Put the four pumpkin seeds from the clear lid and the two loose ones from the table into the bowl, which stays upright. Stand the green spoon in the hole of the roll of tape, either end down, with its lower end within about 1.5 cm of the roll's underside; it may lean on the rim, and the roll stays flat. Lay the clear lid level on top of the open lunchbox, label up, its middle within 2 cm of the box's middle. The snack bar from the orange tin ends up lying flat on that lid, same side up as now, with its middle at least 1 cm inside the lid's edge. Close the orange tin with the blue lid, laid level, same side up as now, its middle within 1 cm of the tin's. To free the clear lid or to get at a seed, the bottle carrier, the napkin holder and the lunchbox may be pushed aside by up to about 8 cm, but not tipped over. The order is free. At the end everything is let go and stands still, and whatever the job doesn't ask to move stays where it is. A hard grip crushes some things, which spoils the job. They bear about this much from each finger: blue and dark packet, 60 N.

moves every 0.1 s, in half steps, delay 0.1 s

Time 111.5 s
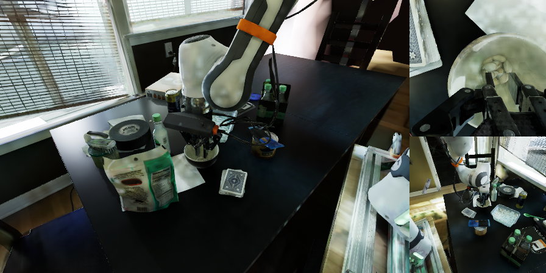C536 R488611375500600501407500538024e566462351

hold
hold
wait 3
R506456511498486499500
R508414523498472499500
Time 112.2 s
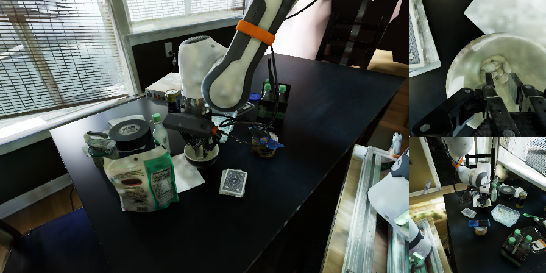C536 R488611375500600501407500537024e567461351

R520394557498460499509
R534386589498456499509
R543414599497458501508
R546446596496462500500
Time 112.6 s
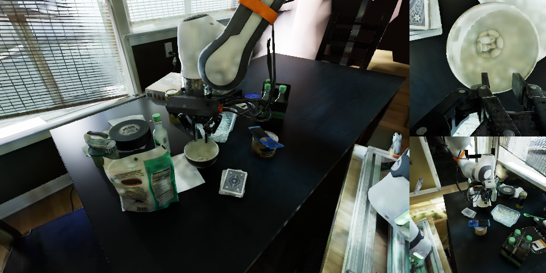C536 R490597387500600502402500519034e572458351

R542472585494464500500
R534488578494466500500
R528494576494466500500
R523498578494466500500
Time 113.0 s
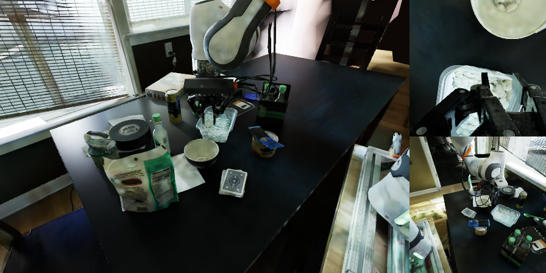C536 R497593402500600503400500503034e577456354

R522502582494466500500
R522504586494466500500
R522504590494466500500
R514504563494474500500
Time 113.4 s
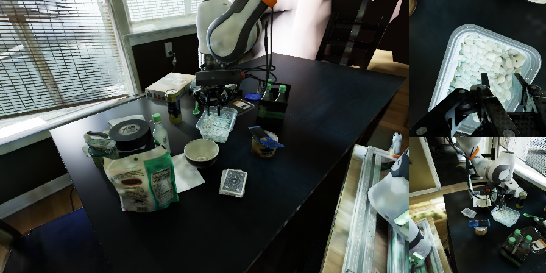C536 R501593415500600502401501488034e579458358

R513504565494474500500
R514504568496470500500
R518504580496466500500
R524504591496466500500
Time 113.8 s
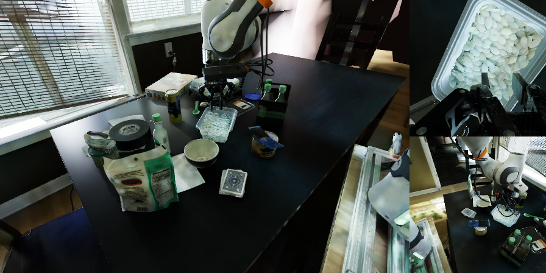C536 R504593426500600502403501477034e580461364

R527504596496466500500
R524504598496464500500
R514504568496472500500
R510506566496472500500
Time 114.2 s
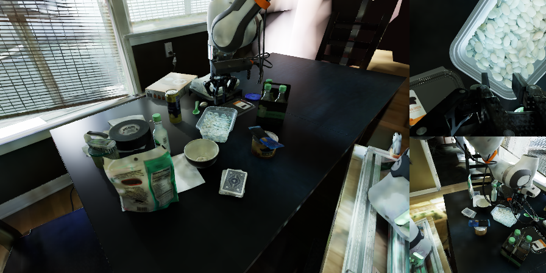C536 R509594441501600502407501462034e581465370

R510506568496472500500
R512506573496470500500
R511506565495474502500e517536545
R510512558497476503500e517536543
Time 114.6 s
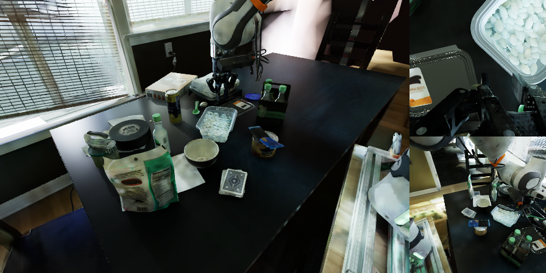C536 R511594449501600502412502453034e582469374

R507516548497478503500
R504518540495480502500
R502516533495482502500
R500512528495484502500
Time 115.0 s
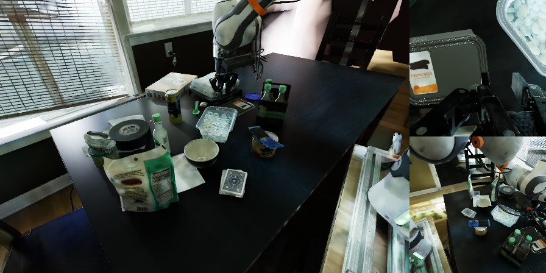C536 R513597456501600501416502446034e583473379

R498508523497486503500
R498506521497486503500
R499504519497488503500
R502504518497488503500
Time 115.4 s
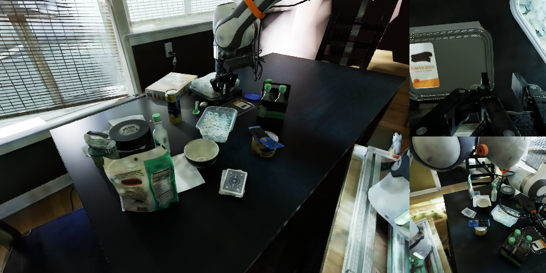C536 R514599459501600502418502443034e583475381

R502504516497488503500
R500502511495490502500
R498500506495492502500
R497498503497494503500
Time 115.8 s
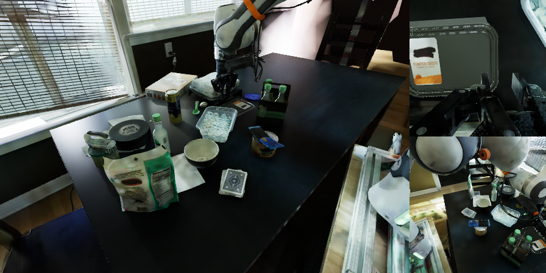C536 R514600461501600501419502441034e583477382

R496496500497494503500
R497496501497494503500
R497496501497494503500
R499496502497496501500
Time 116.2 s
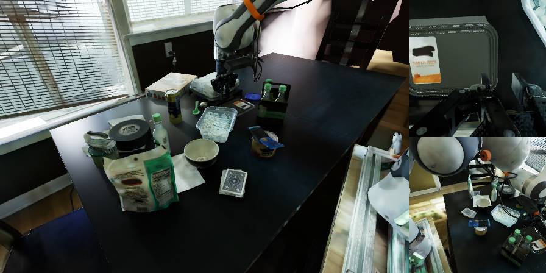C536 R514600461501600501420501440034e583477382

hold
hold
hold
hold
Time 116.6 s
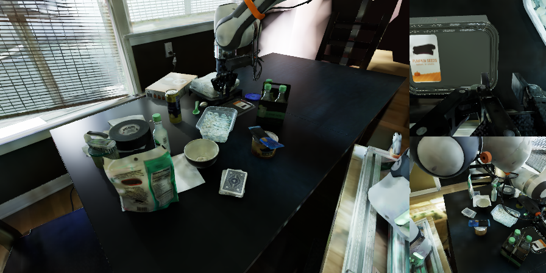C536 R514599461500600500421500439034e584477383

hold
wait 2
R500530500
R500554500
R497570501
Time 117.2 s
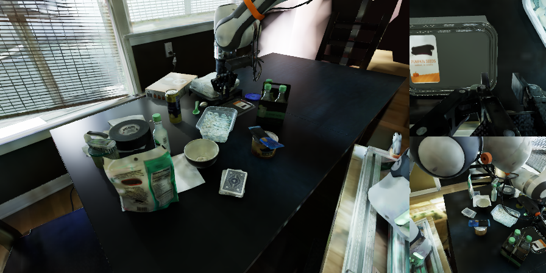C536 R514601461501600499421500439034e584479384

R496562505
R494556510
R495546513506500502500
R493538512
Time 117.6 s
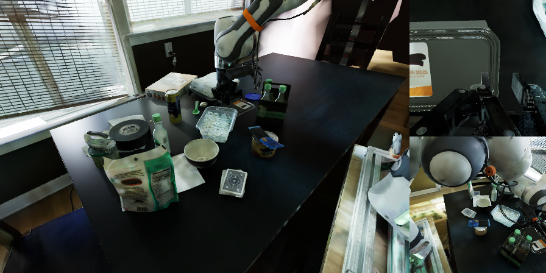C536 R514611460500600498422499438034e583483386

R493532512
R494522510
R494520510
R496518511
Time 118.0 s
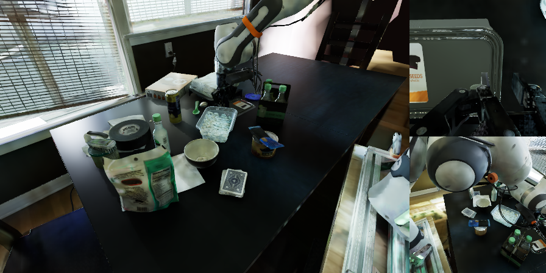C536 R514614460500600498422498438034e583486388

R496514511
R496514509
R497514507
R497516507
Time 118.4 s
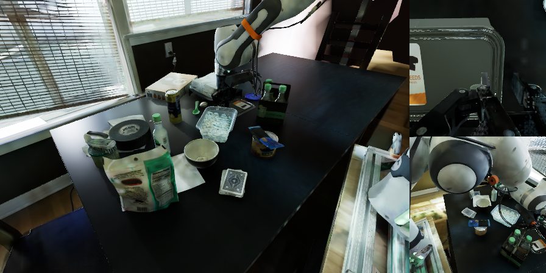C536 R514616460500600498422498438034e582487388

R497516507
R497514507
R497510507
R496506509
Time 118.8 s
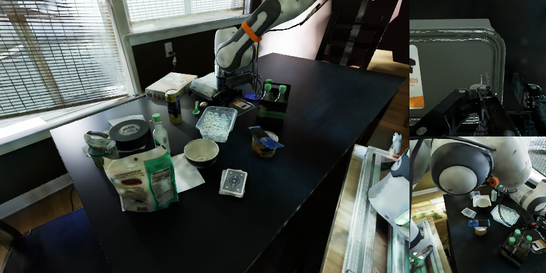C536 R514618460500600498422498437034e582487388

R496504509504502500500
R498502510504502500500
R499502508
R498502506
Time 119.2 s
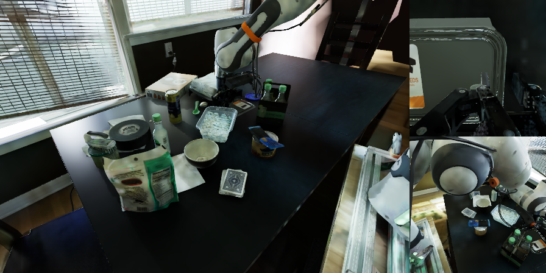C536 R514618461500600499422499437034e582488388

R497502503
hold
hold
hold
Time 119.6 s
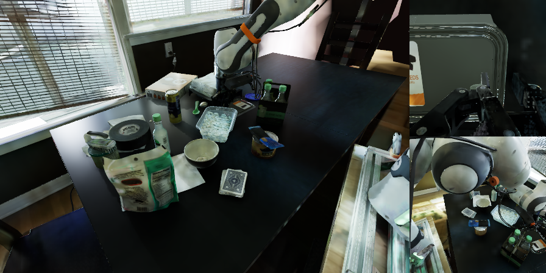C536 R514618461500600500422500438034e581488388

hold
hold
hold
hold
R501500498500500500466
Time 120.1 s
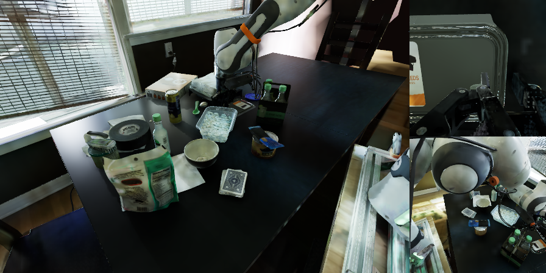C536 R514618461500600500422500438034e581488388

R501500498500500500466
R501500498500500500469
R501500498500500500478
R501500498500500500487
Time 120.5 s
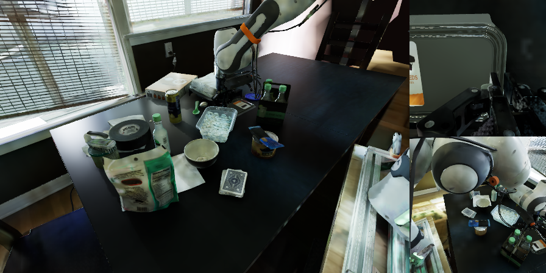C536 R514618461500600500422500438012e581488388

R501500498500500500488
R501500498500500500488
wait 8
R506488490500498500490
R511476483500494500490
R509456478500488500490
R508438473500484500490
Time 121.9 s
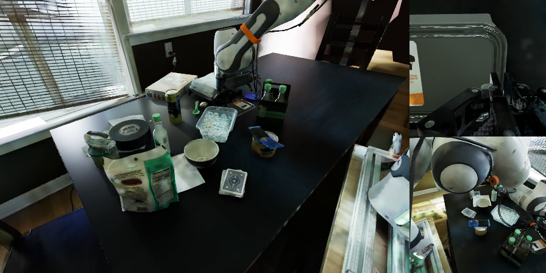C536 R514618460500600500422500438012e581486387

R501402470500476500490
R496374466500470500490
R491374436499464497490
R486382411497460497490
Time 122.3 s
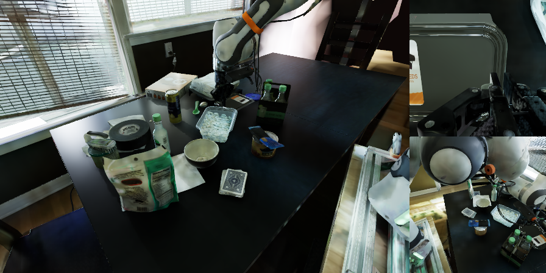C536 R510603456498600502431500428012e583478382

R487420390497462497490
R492452383495466496490
R498476385497468497490
R505486420497476497490
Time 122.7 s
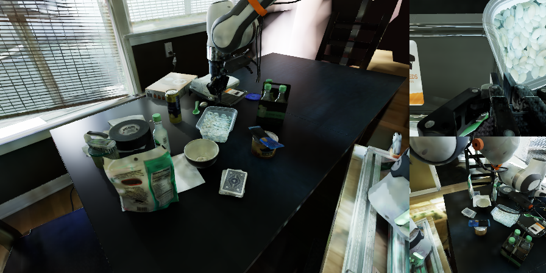C536 R505596442500600500441500419012e584470377

R501486425498478499490
R498484424500476500490
R489482412502472501490
R495482431503478499490
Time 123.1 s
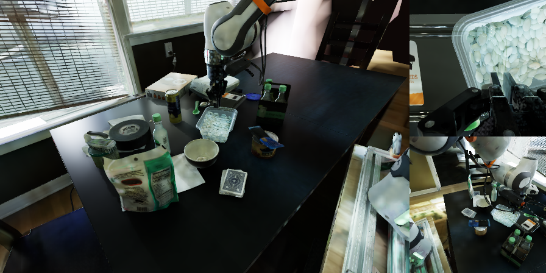C536 R503597429499600498450498414012e584466373

R494482429503478499490
R492482428503476499490
R487484418504472500490
R494484438504476500490
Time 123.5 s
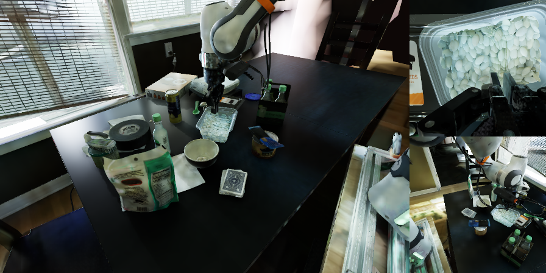C536 R501597419499600498456498410012e584464369

R494486440504478500490
R497488447504478500490
R496492449504478500490
R495492453504480500490
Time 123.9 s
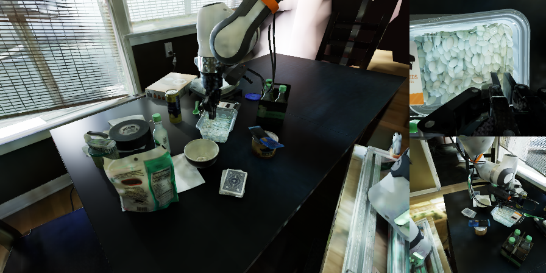C536 R498597410499600498463498407012e583462366

R497490469504484500490
R500494478504486500490
R501496486504486500490
R501500487503486499490
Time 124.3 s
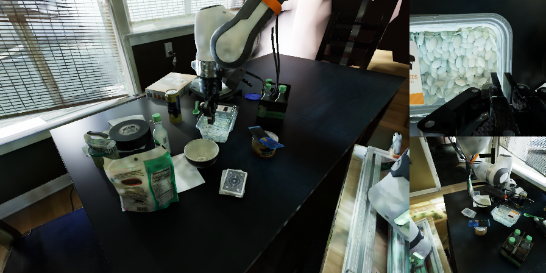C536 R498598405499600499468498405012e582461365

R500498489503488499490
R500500494503490499490
R501502496504490500490
R505506498504492501490
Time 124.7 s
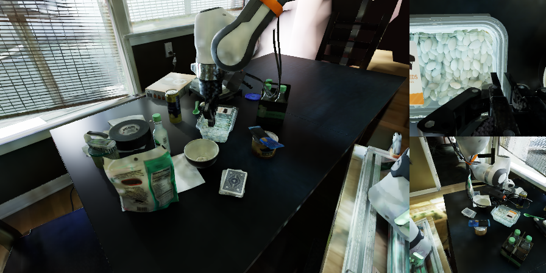C536 R498599403500600499470499404012e582461365

R507510498502494501490e506502507
R506506502
R502502505
R500500506
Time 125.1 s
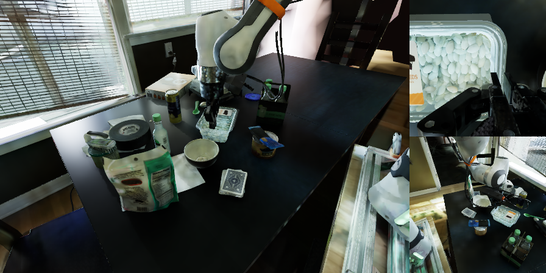C536 R499600402500600499472499404012e582461365

R498498506
R498498506
R497498503
R497498503
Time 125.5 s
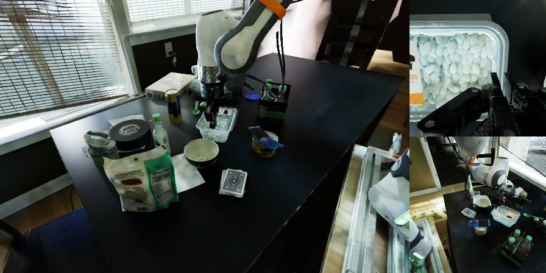C536 R499600403500600500472500404012e583461365

hold
hold
hold
hold
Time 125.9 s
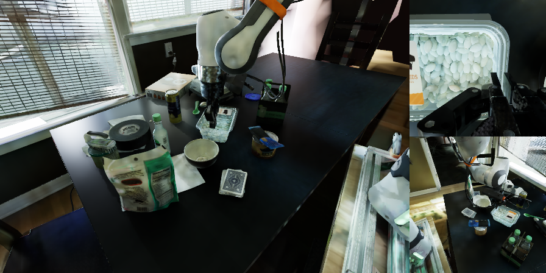C536 R499600403500600499473499404012e583461366

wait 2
R495500502
R493502502
R493502502500500500514
R493502502500500500513
R493500502500500500513
R493500502500500500505
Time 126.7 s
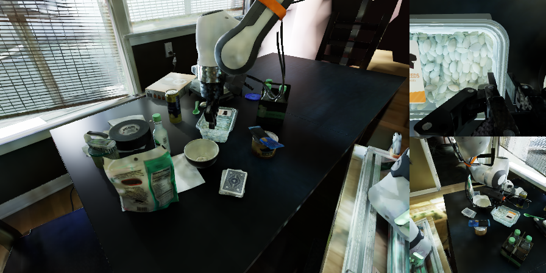C536 R499600403500600499473499404025e583461366

R495500502
R496500500
hold
hold
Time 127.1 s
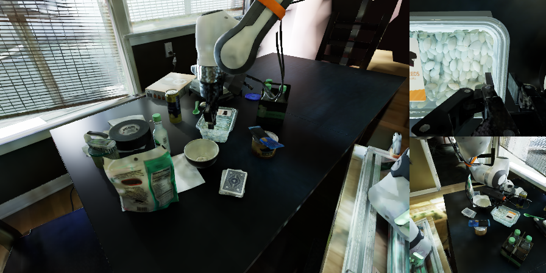C536 R498600403499600499473499404025e583462366

hold
hold
hold
hold
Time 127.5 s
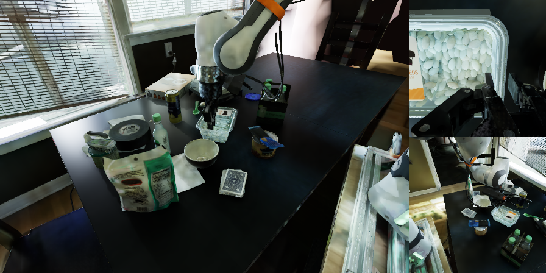C536 R498600403500600499473499404025e582462366

hold
R503500503
R503500503
R504500501
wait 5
R500478506503484499500
R497460514502468501500
R493448528500452500520
R491442539500446500520
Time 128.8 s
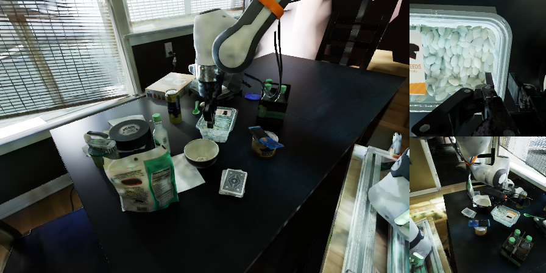C536 R497598404500600500483500401027e583462366

R490452554500442500518
R489464560499442502508
R486478563497442501500
R480492563495440502500
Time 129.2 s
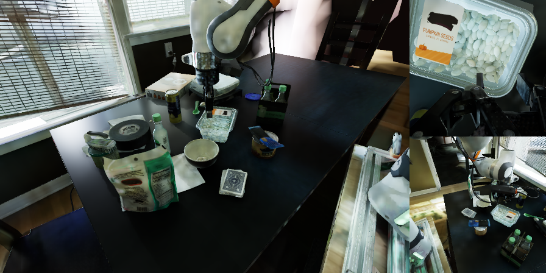C536 R496591413502600502510502401045e584462368

R475502563495440502500
R470508566494440504500
R470512566494440504500
R467512567492440503500
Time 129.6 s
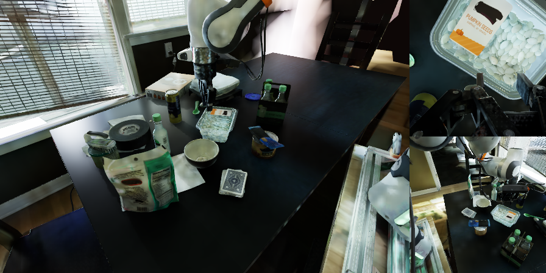C536 R494591424502600503541501409045e584467374

R467512567492440503500
R466510566494442504500
R465510568493442506500
R467510569493442506500
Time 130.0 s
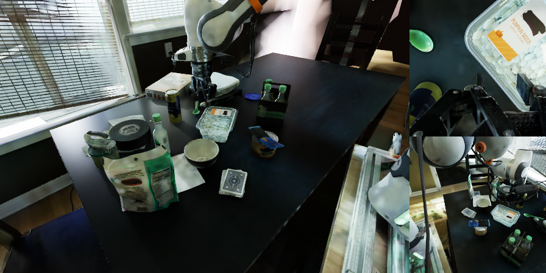C536 R491592433503600502562500422045e583474379

R467508569493440506500
R467508569493440506500
R465510568493440506500
R465510568493440506500
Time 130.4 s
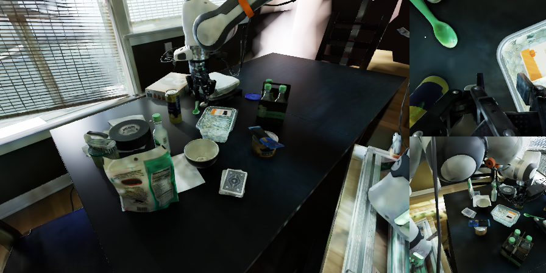C536 R488593443503600502582499442045e581481384

R464512570493440506500
R462514569493442506500
R466512549496458505500
R465514544496460505500
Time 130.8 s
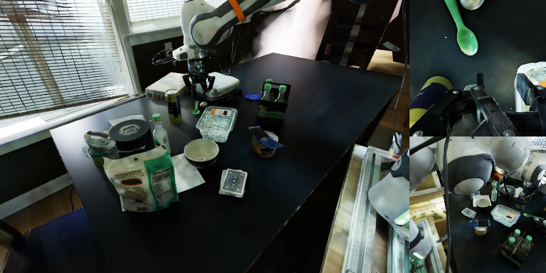C536 R486595452503600502594498465045e579489388

R468512539496462505500
R470510538495462507500
R475506531495472507500
R479510526495476507500
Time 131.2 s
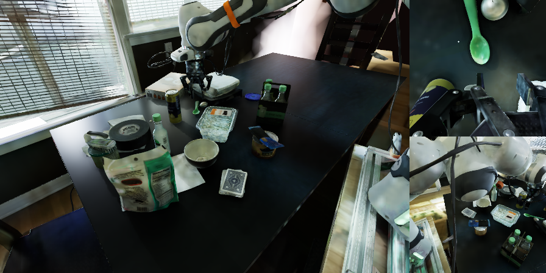C536 R484598457503600501598498482045e576496390

R481510521496476505500
R482512519496476505500
R481512516496478505500
R481510516497478507500
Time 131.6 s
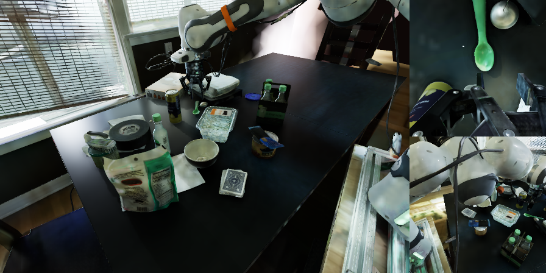C536 R483599460503600501599497490045e574500390

R483510517497478507500
R483508515497482507500
R486502509495488507500
R487498506496492505500
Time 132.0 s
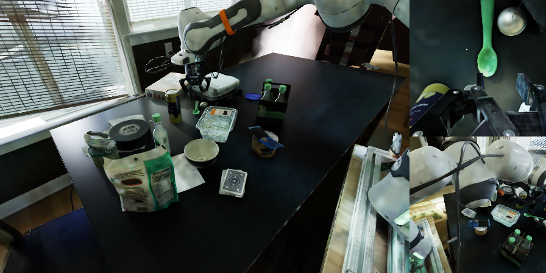C536 R482601461503600501600497496045e573503391

R488496504496492505500
R487494501498494506500
R488496502498494506500
R491496501498496506500
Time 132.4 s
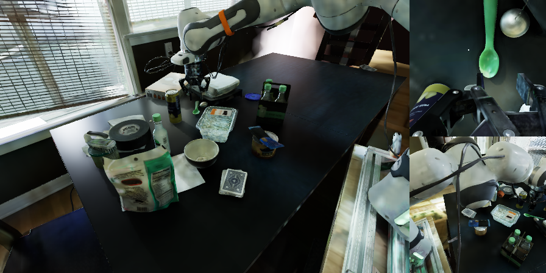C536 R481601462502600501600498498044e572504391

R495498502
hold
hold
hold
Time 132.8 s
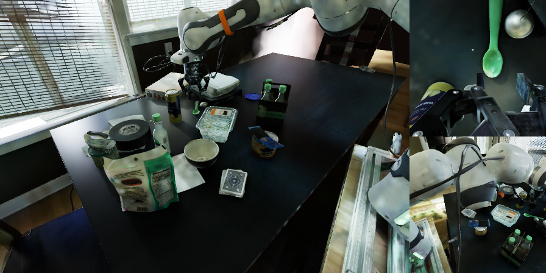C536 R481601462501600500600499500044e572504391

hold
hold
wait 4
R499530497
R498554499
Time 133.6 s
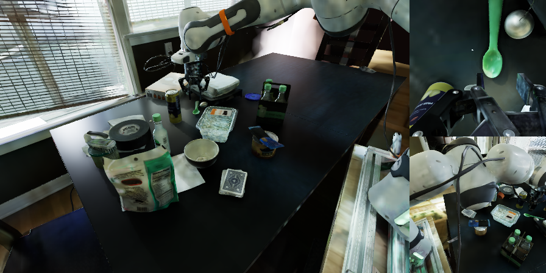C536 R481602462500600500600500499044e573506391

R499572502
R500564504
R500556511
R497544514
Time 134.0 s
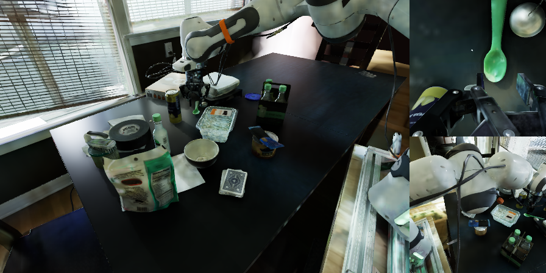C536 R481611460499600497600501499044e573509392

R496534516505500498500
R496530516505500498500
R495522517507500498500
R495520517508500497500
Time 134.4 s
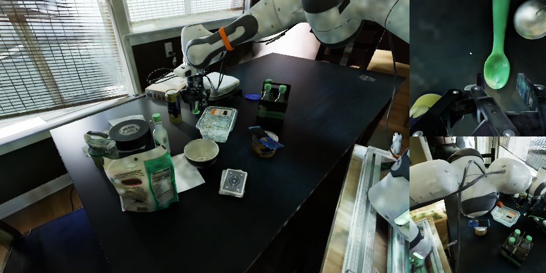C536 R481615460499600497600501499044e572512392

R498520516508500497500
R498514516506500496500
R497514514506500496500
R499514514505500498500
